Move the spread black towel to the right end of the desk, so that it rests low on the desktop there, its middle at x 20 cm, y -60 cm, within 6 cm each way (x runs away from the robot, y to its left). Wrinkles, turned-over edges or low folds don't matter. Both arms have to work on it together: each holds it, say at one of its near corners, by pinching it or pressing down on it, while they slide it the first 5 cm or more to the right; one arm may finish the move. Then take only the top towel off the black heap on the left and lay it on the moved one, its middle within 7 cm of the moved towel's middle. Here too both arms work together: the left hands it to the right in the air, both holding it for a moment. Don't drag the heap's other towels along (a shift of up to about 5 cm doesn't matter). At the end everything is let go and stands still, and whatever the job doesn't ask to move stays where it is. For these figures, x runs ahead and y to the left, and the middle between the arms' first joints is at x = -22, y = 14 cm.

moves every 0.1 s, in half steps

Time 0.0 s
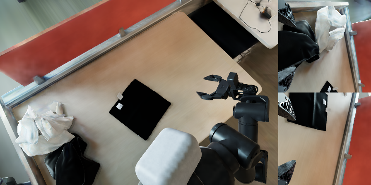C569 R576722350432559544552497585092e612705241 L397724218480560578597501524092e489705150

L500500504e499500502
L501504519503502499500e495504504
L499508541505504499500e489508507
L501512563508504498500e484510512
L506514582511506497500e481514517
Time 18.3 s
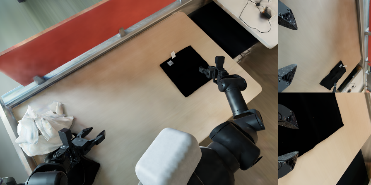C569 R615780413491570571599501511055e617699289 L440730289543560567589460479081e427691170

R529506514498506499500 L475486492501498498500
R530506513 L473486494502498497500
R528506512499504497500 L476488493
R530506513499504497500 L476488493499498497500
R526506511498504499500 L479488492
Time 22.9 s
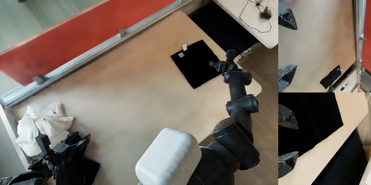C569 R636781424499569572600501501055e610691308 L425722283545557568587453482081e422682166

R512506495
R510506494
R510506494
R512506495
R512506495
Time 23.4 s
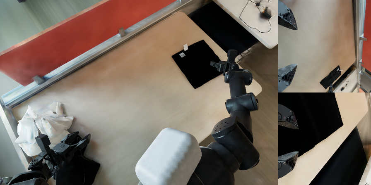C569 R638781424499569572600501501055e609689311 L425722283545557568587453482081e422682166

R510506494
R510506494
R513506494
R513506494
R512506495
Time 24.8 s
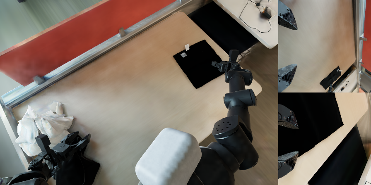C569 R641781424499569572600501501055e606686316 L425722283545557568587453482081e422682166

R506486497498502499500
R503478495
R499454495
R481416496510486499513
R468382495519476499513
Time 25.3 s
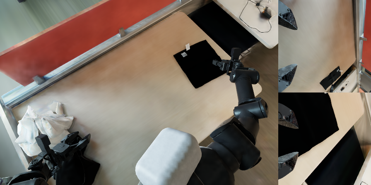C569 R638770422496568573600501504061e619690300 L425722283545557568587453482081e422682166

R458382485519474499513
R446390478519476499507
R465436484512486500500
R490478494504494500500
R496492502
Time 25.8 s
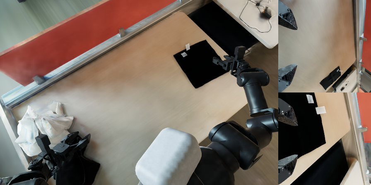C569 R631755418486562577598501517070e629688287 L425722283545557568587453482081e422682166

R497492505
R497490505
R496490507
R497492505
R497494505
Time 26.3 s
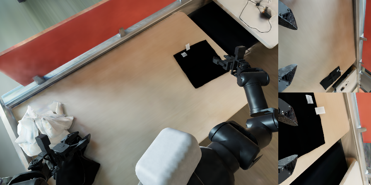C569 R631754419486561578598501518070e629688287 L425722283545557568587453482081e422682166

R498496503
hold
hold
hold
L493504496499498497500e501500498
L472514484497494489500e502498492
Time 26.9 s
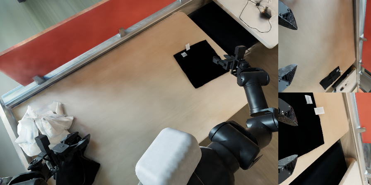C569 R630753419486561578598501518070e629688287 L424723283546556569586451482081e422682166

L447530464496488479500e505496487
L419546444493480473500e508494479
L403556420491474467500e509492473
L391558397494472466500e510490471
L389558376494468466500e511488469
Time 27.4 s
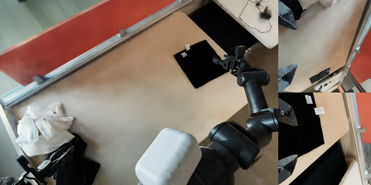C569 R630753419486561578598501518070e629688287 L403734264547546575571429499081e424680160

L394554360495466469500e510486471
L406544355497468473500e508484475
L420534359497472477500e506484478
L437524373497476482500e503486483
L456514400498480487500e504490486
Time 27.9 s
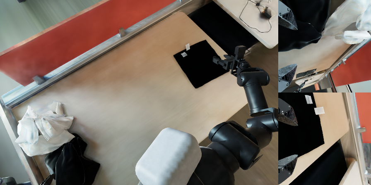C569 R630753419486561578598501518070e629688287 L384741233538538584554417514081e426677155

L476510438500488493500e503494490
L490504473e502498497
L498502492
hold
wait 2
L501512503
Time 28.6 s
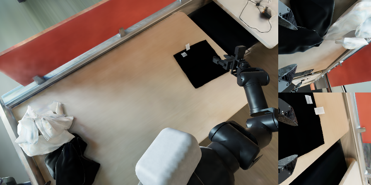C569 R630753419486561578598501518070e629688287 L381743225534537586550415517081e426677154

L500524504
L503530506
L503530506
L501520505
L501520505
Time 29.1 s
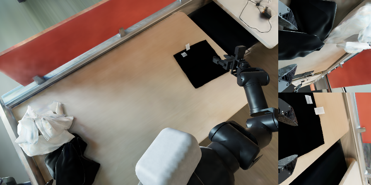C569 R630753419486561578598501518070e629688287 L381749226534537586550415517081e426680157

L500524504
L501530505
L502530508
L500520507
L508516509
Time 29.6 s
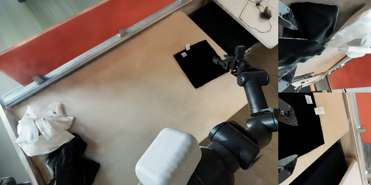C569 R630753419486561578598501518070e629688287 L381754227534537586550415517081e425683161

L515516513
L520518517
L517516515
L520510514
L523506516
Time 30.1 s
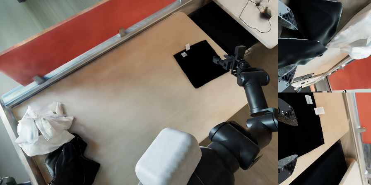C569 R630753419486561578598501518071e629688287 L384758231534537586550415517081e427686161

L528506516
L528506516
L521504512
L506486501500500500475
L495470493500500500475
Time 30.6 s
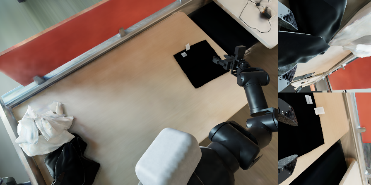C569 R630753419486561578598501518071e629688287 L389757233534537586550415517072e430686157

L492478493499500502460
L497492498500500500460
L502500501500500500460
L502500501500500500460
L502500501500500500470
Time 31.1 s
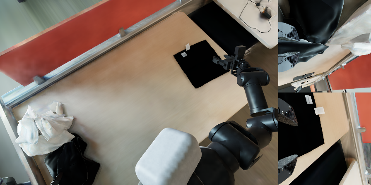C569 R630753419486561578598501518071e629688287 L388755232534538586550415517023e430685156

L502500501500500500477
L502500501500500500477
L502500501500500500477
L500496500485500494490
L501490498469500489490
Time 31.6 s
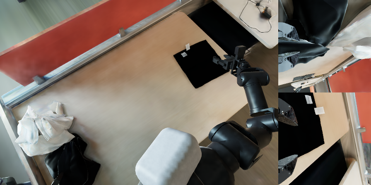C569 R630753419486561578598501518071e629688287 L389756232535543583547415524023e429683156

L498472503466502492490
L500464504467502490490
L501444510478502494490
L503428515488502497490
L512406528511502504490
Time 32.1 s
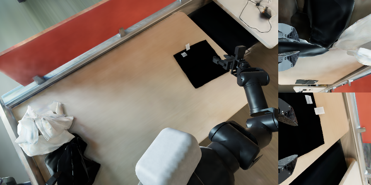C569 R630753419486561578598501518071e629688287 L390743234539556573542419540013e424676156

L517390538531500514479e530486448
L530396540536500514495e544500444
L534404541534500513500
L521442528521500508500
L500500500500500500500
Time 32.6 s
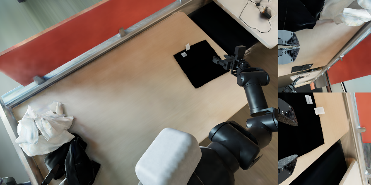C569 R630753419486561578598501518071e629688287 L396723243535540585549415520000e432678148

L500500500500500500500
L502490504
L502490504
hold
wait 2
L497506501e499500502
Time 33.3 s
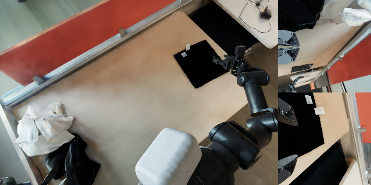C569 R630753419486561578598501518071e629688287 L396722243535540585549415519000e432678148

L490518501502500497500e492502509
L481534501503500495500e484504519
L478550499501502494500e480504526
L477560491500504493500e475504532
L479566481497506494500e473502535
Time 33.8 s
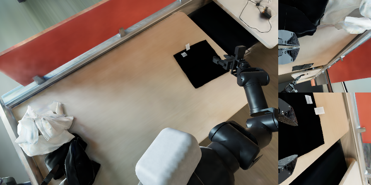C569 R630753419486561578598501518071e629688287 L392733242539536585545412517000e428679153

L483568469494510494500e474500536
L490564457494512494500e475498534
L494556450491512495500e478496529
L496546447489512496500e481494524
L497528457490510497500e484494519
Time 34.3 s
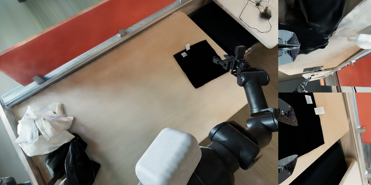C569 R630753419486561578598501518071e629688287 L390746231549540578543412518000e423679160

L498516471494506499500e491496511
L498506487e497498505
L498502496
hold
hold
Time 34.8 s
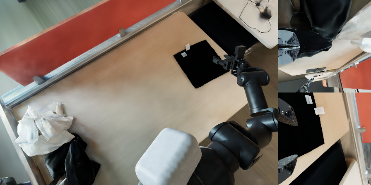C569 R630753419486561578598501518071e629688287 L390748228551541576543412519000e422678162

hold
L500502500500500500537
L500506500500500500537
L500508500500500500531
L502508501500500500514
L501506503
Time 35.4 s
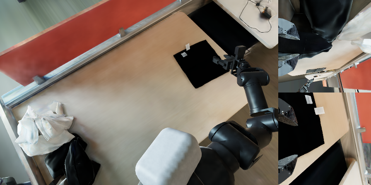C569 R630753419486561578598501518071e629688287 L390749228551541576543412519035e422679162

L499508502
L499508502
L502506501
L502504501501500498537
L502506501500500500537
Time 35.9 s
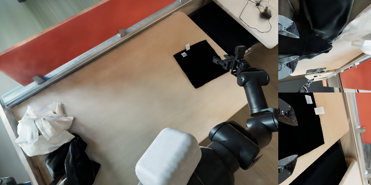C569 R630753419486561578598501518071e629688287 L390750229551541576543412518052e422680163

L503508502500500500529e496492500
L503506502500500500512e496492500
L502510497
L500508500
L502510501
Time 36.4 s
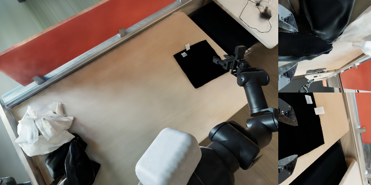C569 R630753419486561578598501518071e629688287 L391752229551541576543412518072e421679164

L502508501
L501506503
L501506503500500500510
L502508501500500500510
L502508501500500500508
